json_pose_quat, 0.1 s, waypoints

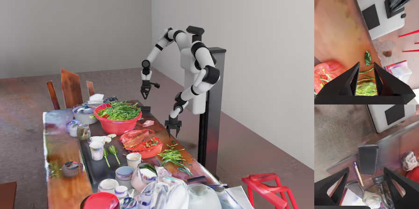R 198 -414 119, 0 -1 -100, 42 91 -1, 89. L 205 167 44, -1 -1 -100, -92 39 0, 36. Camera 845 1713 860, -31 -89 -34, -94 33 0
{"right": {"position": [0.198, -0.414, 0.119], "rotation": [0.002, 0.217, 0.976, -0.003], "gripper": 0.089}, "left": {"position": [0.205, 0.167, 0.044], "rotation": [0.007, 0.551, -0.834, 0.002], "gripper": 0.036}}

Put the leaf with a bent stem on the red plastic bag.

{"right": {"position": [0.199, -0.415, 0.119], "rotation": [0.002, 0.222, 0.975, 0.001], "gripper": 0.090}, "left": {"position": [0.208, 0.171, 0.044], "rotation": [-0.002, 0.555, -0.832, -0.002]}}
